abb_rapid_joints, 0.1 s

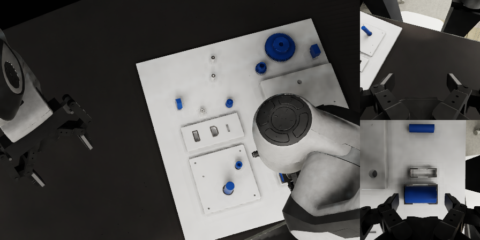R joints 15 -4 -14 -170 -40 160 94, 289 -240 55, -3 -21 -98, -99 16 0, 77. L joints -8 9 -3 -124 -12 106 115, 421 119 189, -46 -12 -88, -26 97 0, 85. Camera 168 33 1017, 28 -13 -95, -42 -91 0
T_ROB_R: MoveAbsJ [15.2,-3.7,-13.7,-170.5,-40.3,160.1,94.2], vmax, fine, tool0;
T_ROB_R: g_MoveTo 77.0;
T_ROB_L: MoveAbsJ [-7.8,8.7,-3.3,-123.9,-12.0,106.4,114.7], vmax, fine, tool0;
T_ROB_L: g_MoveTo 84.9;

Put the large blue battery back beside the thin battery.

T_ROB_R: MoveAbsJ [14.7,-1.0,-13.8,-169.6,-42.5,162.1,96.3], vmax, fine, tool0;
T_ROB_R: g_MoveTo 77.4;
T_ROB_L: g_MoveTo 85.0;
